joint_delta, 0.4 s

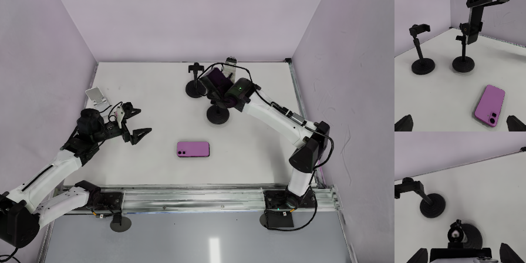R joints 49 107 109 -57 41 51, 380 -124 283, 77 -10 -63, -21 -97 -10, 71. L joints -22 56 33 3 35 10, 259 186 235, 48 -83 -28, -86 -50 2, 95. Camera -150 -24 948, 45 1 -89, -1 -100 -1

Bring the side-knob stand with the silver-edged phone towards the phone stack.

R538458439598543518459 L500500500500500500501
